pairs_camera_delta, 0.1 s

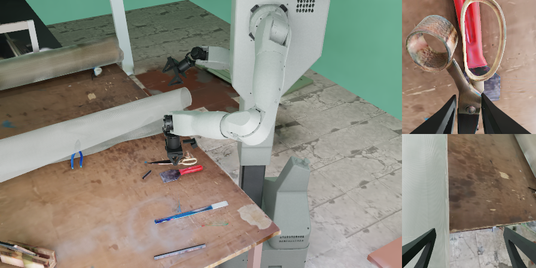R -178 -297 2362, -80 52 31, -34 -81 48, 89. L -119 121 2001, 1 82 58, 18 57 -80, 31. Base. Camera 1297, 0 -83 -56

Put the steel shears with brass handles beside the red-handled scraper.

L: position x=+17 y=+21 z=-33 rotation rx=-0.2 ry=-1.5 rz=-0.7 grip=-31
